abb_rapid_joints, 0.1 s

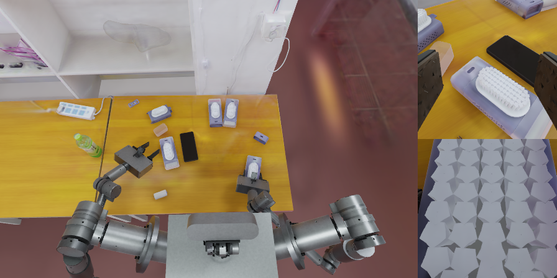R joints 87 -107 -127 -115 -38 81 59, 299 -194 28, 69 -16 -70, -23 -97 0, 74. L joints 107 102 -80 -133 -26 52 18, 394 298 177, 69 -51 -50, -59 -81 1, 56. Camera -50 25 1248, 41 0 -91, -2 -100 -1
T_ROB_R: MoveAbsJ [86.9,-107.0,-127.0,-115.2,-38.2,81.1,59.4], vmax, fine, tool0;
T_ROB_R: g_MoveTo 74.4;
T_ROB_L: MoveAbsJ [107.4,102.4,-80.4,-133.3,-26.1,52.4,18.1], vmax, fine, tool0;
T_ROB_L: g_MoveTo 56.3;

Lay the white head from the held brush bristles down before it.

T_ROB_R: MoveAbsJ [87.1,-107.5,-126.7,-117.0,-38.1,82.7,57.6], vmax, fine, tool0;
T_ROB_R: g_MoveTo 54.2;
T_ROB_L: MoveAbsJ [103.1,93.7,-82.0,-127.9,-46.5,46.7,29.7], vmax, fine, tool0;
T_ROB_L: g_MoveTo 55.6;
